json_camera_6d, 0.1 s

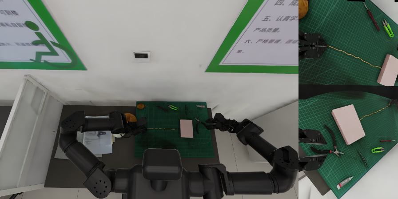R 443 188 1191, -43 11 90, 51 -79 34, 29. L -35 235 1201, 39 21 89, 37 85 -37, 0. Camera 1221, 1 -39 -92
{"right": {"position": [0.443, 0.188, 1.191], "rotation": [-0.745, -0.607, -0.277, 0.513, -0.787, 0.343], "gripper": 0.029}, "left": {"position": [-0.035, 0.235, 1.201], "rotation": [0.841, -0.476, -0.258, 0.371, 0.854, -0.366], "gripper": 0.000}}

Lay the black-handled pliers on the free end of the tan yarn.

{"right": {"position": [0.449, 0.185, 1.193], "rotation": [-0.749, -0.593, -0.296, 0.496, -0.798, 0.342], "gripper": 0.028}, "left": {"position": [-0.039, 0.233, 1.202], "rotation": [0.843, -0.471, -0.259, 0.366, 0.857, -0.363], "gripper": 0.000}}
